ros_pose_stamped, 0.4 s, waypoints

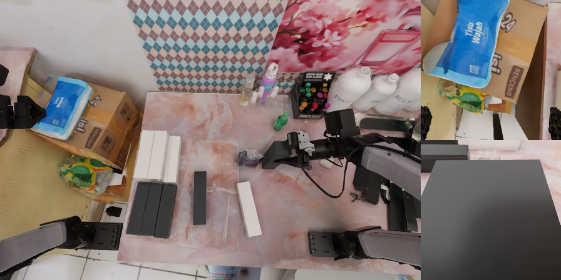R 255 -196 102, 0 87 -49, 100 0 0, 40. L 278 453 300, 46 1 -89, 3 -100 0, 94. Camera 59 -1 725, 36 2 -93, 3 -100 -1
right_pose: {position: {x: 0.2548, y: -0.1964, z: 0.1023}, orientation: {x: -0.610, y: -0.612, z: -0.355, w: 0.357}}
right_gripper: {position: 0.0395}
left_pose: {position: {x: 0.2778, y: 0.4531, z: 0.3002}, orientation: {x: -0.972, y: -0.015, z: -0.234, w: 0.003}}
left_gripper: {position: 0.0940}

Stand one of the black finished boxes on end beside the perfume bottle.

right_pose: {position: {x: 0.2546, y: -0.1958, z: 0.1022}, orientation: {x: -0.609, y: -0.613, z: -0.354, w: 0.356}}
right_gripper: {position: 0.0795}
left_pose: {position: {x: 0.2773, y: 0.4517, z: 0.3043}, orientation: {x: -0.972, y: -0.015, z: -0.234, w: 0.003}}
left_gripper: {position: 0.0832}
